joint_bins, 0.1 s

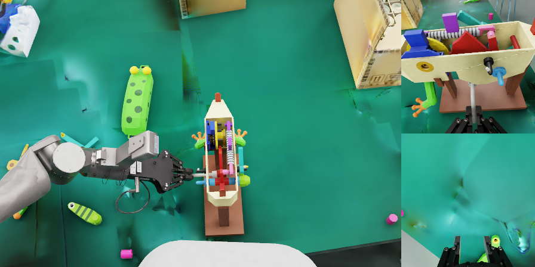R joints 94 57 -133 -43 51 21 73, 421 -525 63, -6 24 -97, 63 -74 -23, 37. L joints -75 52 111 -88 -54 -14 -38, 411 59 93, 3 -87 -49, -100 1 -8, 6. Camera 7 -6 1010, 48 3 -88, -4 -100 -6

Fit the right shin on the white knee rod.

123 124 126 137 125 128 121 135 128 128 128 128 128 128 128 0
